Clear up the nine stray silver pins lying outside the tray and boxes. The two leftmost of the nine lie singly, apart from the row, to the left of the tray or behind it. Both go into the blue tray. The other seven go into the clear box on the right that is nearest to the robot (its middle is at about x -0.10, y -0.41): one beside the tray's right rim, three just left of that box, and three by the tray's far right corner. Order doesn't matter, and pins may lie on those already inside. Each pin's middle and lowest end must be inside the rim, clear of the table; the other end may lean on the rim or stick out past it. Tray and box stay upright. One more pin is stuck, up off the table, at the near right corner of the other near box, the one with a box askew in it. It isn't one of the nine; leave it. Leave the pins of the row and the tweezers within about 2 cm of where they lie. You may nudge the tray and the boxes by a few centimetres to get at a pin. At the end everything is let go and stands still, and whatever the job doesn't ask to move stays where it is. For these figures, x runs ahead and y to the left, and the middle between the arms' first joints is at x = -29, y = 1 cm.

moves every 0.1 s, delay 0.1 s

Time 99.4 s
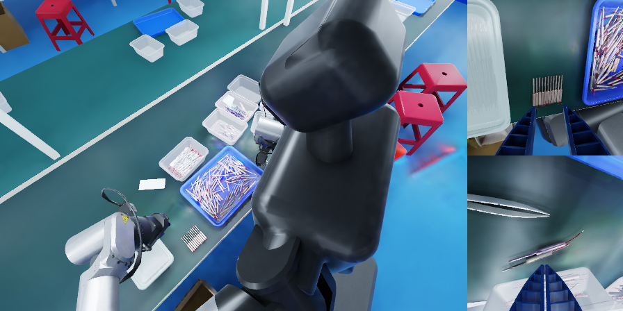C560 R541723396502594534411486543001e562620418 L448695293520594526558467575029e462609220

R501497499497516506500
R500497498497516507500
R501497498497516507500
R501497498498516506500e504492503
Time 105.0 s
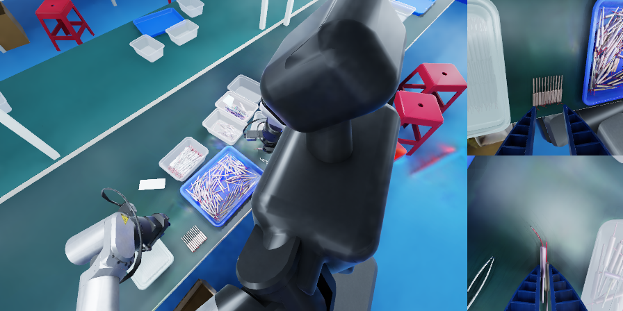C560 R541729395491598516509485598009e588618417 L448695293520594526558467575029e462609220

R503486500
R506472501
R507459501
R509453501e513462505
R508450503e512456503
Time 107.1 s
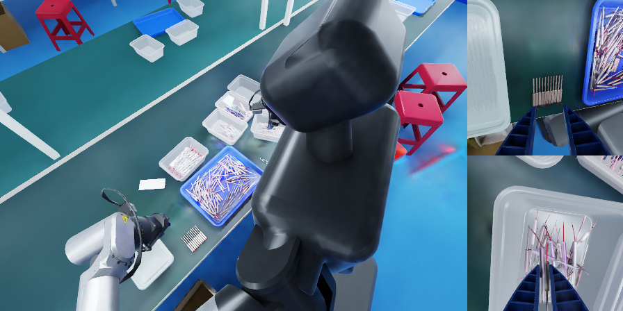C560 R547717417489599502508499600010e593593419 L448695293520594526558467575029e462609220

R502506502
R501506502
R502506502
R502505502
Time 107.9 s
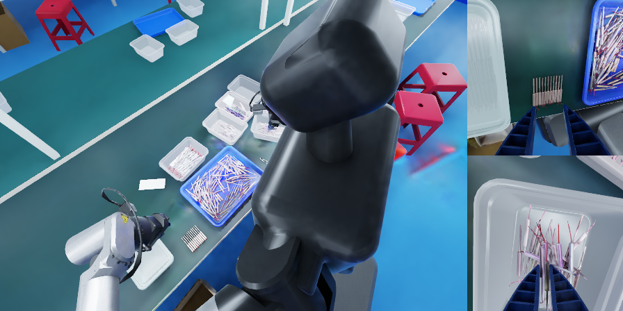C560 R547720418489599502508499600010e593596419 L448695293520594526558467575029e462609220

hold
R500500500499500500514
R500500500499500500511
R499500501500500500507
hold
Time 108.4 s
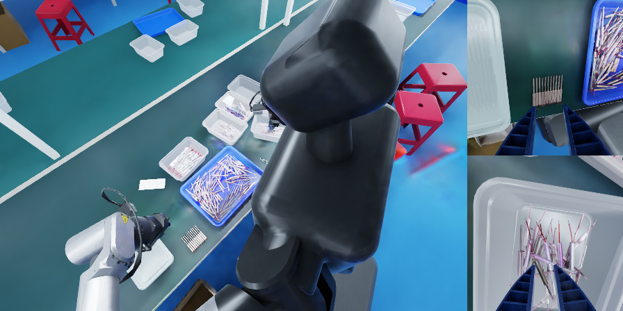C560 R547720418489599501509500600020e593596419 L448695293520594526558467575029e462609220

hold
hold
R501487500
R502473500
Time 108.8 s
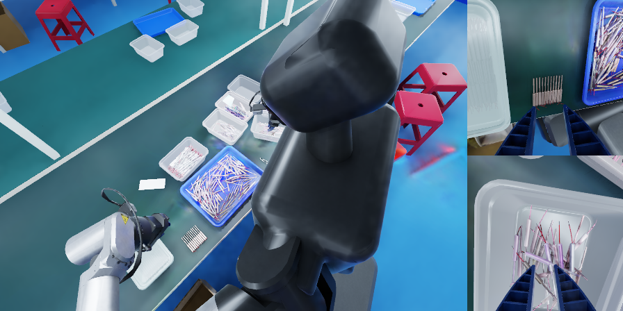C560 R548719418490599500509501600020e593592418 L448695293520594526558467575029e462609220

R501461501
R501456500
R502454501
R501453501
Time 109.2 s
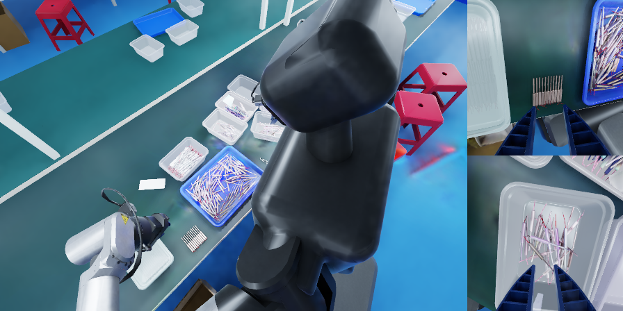C560 R549702418489599500509501600020e591575415 L448695293520594526558467575029e462609220

R501453502
R501454502
R501473502
R500492502
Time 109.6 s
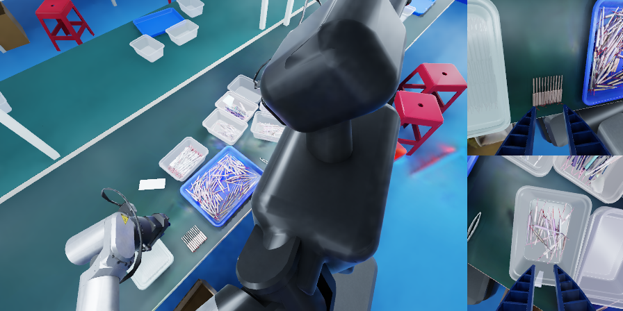C560 R549685418489599501509500600020e589559409 L448695293520594526558467575029e462609220

hold
hold
hold
hold
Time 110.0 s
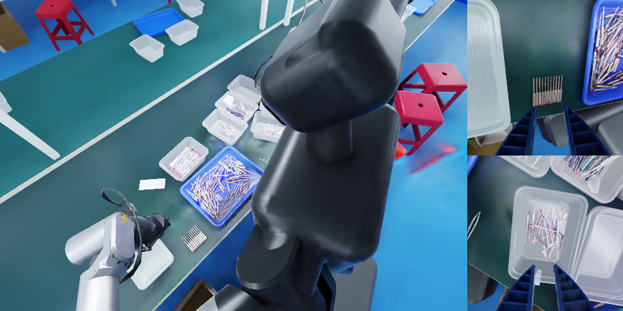C560 R549685418489599501509500600020e589558408 L448695293520594526558467575029e462609220

hold
hold
hold
hold
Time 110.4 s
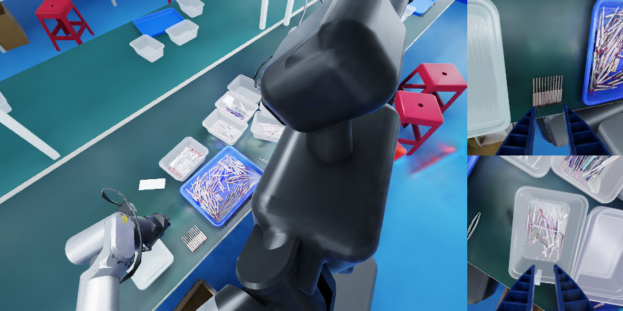C560 R549685418489599501508500600020e589558408 L448695293520594526558467575029e462609220

hold
hold
hold
hold
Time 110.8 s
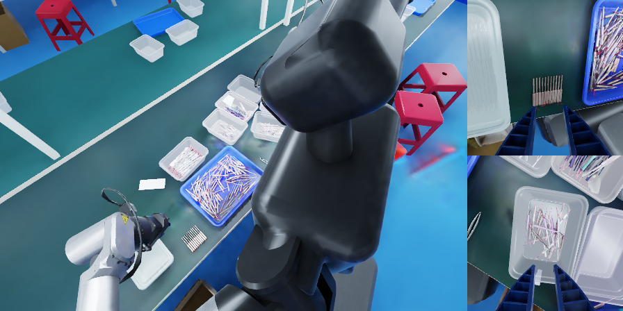C560 R549685418489599501508500600020e589558408 L448695293520594526558467575029e462609220

done
